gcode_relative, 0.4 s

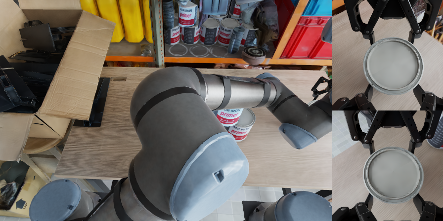R 398 -535 116, -39 32 -86, 65 76 0, 76. L 335 -482 117, 38 -32 -87, -64 -76 0, 76. Camera -109 4 754, 60 6 -80, 6 -100 -3

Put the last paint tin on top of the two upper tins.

T1 G91 G1 X-0.3 Y1.0 Z1.1 A-0.1 B0.0 C-0.2 S76.0
T2 G91 G1 X-0.4 Y1.5 Z1.0 A0.1 B-0.3 C-0.7 S76.4
